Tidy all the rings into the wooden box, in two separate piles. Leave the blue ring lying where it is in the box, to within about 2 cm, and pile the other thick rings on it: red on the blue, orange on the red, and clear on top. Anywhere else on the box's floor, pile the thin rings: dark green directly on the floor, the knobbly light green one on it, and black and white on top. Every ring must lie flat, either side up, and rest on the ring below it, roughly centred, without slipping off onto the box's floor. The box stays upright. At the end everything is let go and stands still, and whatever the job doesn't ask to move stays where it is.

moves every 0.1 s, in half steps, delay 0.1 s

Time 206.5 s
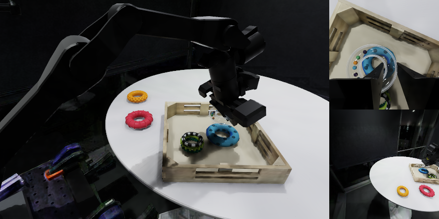C531 R546575354538592514542497409019

R404546582497432504490
R404544570498434502490
R431530545498454500490
R471512517500480500490
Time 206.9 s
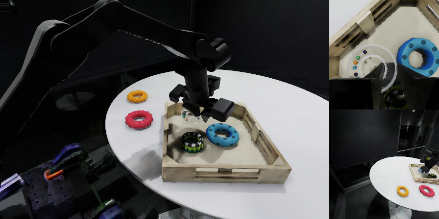C531 R528583369526593527576498435019

R496500501
hold
hold
hold
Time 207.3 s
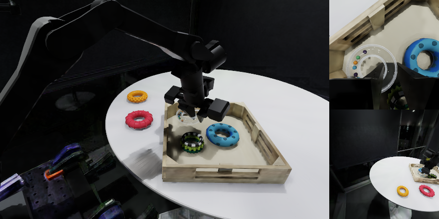C531 R526583370525593528579498439019

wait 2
R500510500
R500524502
R500532500500502500490
R502534500
R500526500
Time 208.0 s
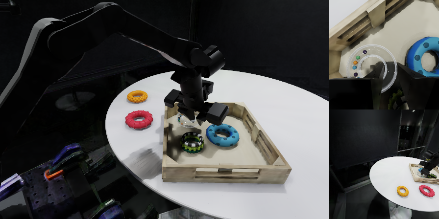C531 R527587370525592529578498438019

R498518500
R500514500
R500510498498500500516
R500506500498500500516
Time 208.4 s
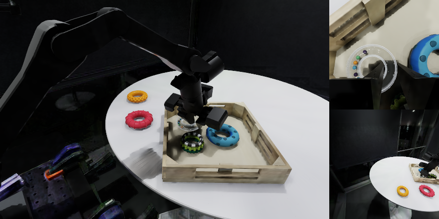C531 R527590370525592529578498438020

R500502500500500500512
hold
hold
hold
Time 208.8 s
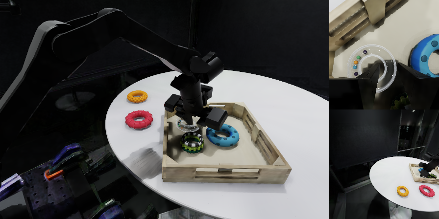C531 R527591370526592528578497438033

R501502496
hold
R499478496
R493458495
R466446510
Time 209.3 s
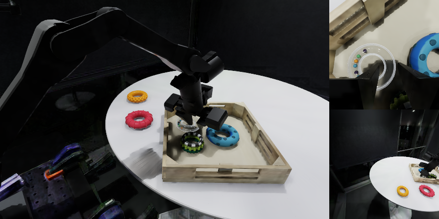C531 R526589370526593528578497438033

R442446526
R426450538500500502508
R429452534498502502508
R431450532498502502509
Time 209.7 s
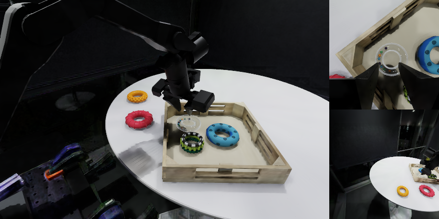C531 R515578375525593528578497438039

R429450534
R458468521
R486490508
R505500497
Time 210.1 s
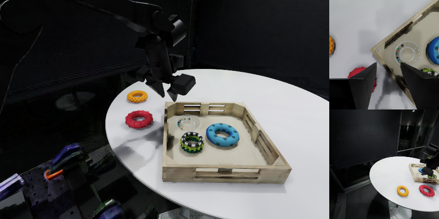C531 R505570381525593527578497437044

hold
hold
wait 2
R485508505
R450524518
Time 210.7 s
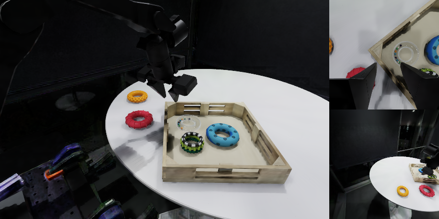C531 R505570380525593527578497437044

R403542529500502502500
R373554530
R365558517502502500500
R386550504
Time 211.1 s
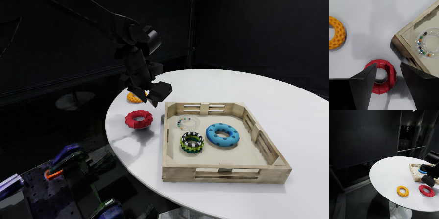C531 R485579385525593527578497437044

R425534497
R468512496
R494500497
hold
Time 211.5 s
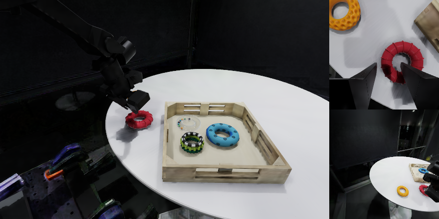C531 R472584385526593527577497436044

hold
hold
R501512504
R501524506
R501530508502502502500
